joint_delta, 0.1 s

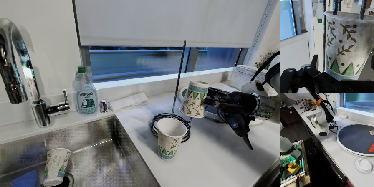R joints -8 8 -2 -148 111 90 -159, 513 163 179, 49 86 12, -87 49 0, 85. Camera 228 513 352, 84 -36 -41, -38 -93 5

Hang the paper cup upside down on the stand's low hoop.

R480402472460428560563500
